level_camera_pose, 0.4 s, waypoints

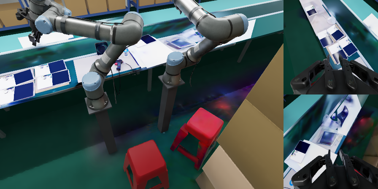R 334 498 1381, 28 88 39, 82 -1 -57, 35. L -652 506 924, -49 87 5, 7 -2 100, 35. Camera 1641, 0 72 69, 100 0 0
R584624595528588539582499443035 L337627481451587505507498600035

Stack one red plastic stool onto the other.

R609631583545588515534499406035 L329635450456585472445499583035
